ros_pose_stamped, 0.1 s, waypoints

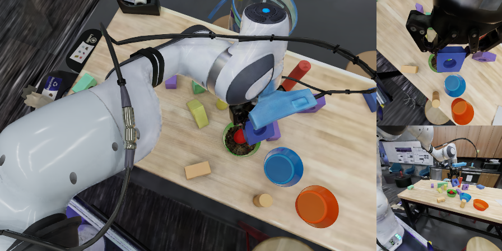R 569 -251 175, -11 -27 -96, 81 -58 6, 75. Camera 274 -230 876, 25 17 -95, 55 -83 0
pose: {position: {x: 0.5687, y: -0.2514, z: 0.1750}, orientation: {x: 0.881, y: 0.450, z: -0.112, w: 0.093}}
gripper: {position: 0.0747}

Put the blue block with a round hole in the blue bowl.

pose: {position: {x: 0.5691, y: -0.3311, z: 0.1641}, orientation: {x: 0.859, y: 0.474, z: -0.165, w: 0.100}}
gripper: {position: 0.0343}
